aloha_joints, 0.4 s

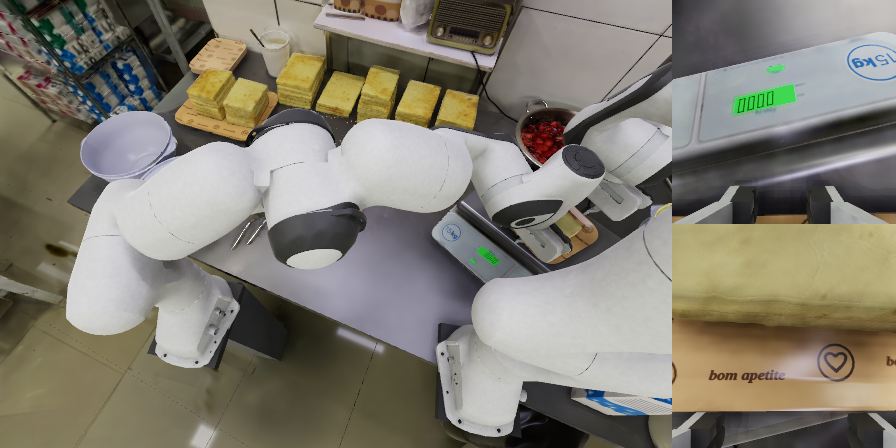R joints -7 9 -19 -143 10 145 -118, 404 -540 142, -7 9 -99, 79 62 0, 69. L joints -73 54 6 -69 -4 129 -151, 284 -387 130, 7 -8 -99, 79 62 0, 28. Camera -124 -42 802, 46 10 -88, 19 -98 -2
[-1.275, 0.948, 0.106, -1.198, -0.065, 2.245, -2.630, 0.35, -0.118, 0.158, -0.337, -2.488, 0.179, 2.527, -2.061, 0.88]

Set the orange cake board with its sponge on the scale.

[-1.272, 0.981, 0.108, -1.154, -0.064, 2.263, -2.631, 0.38, -0.183, 0.172, -0.264, -2.502, 0.182, 2.531, -2.055, 0.92]
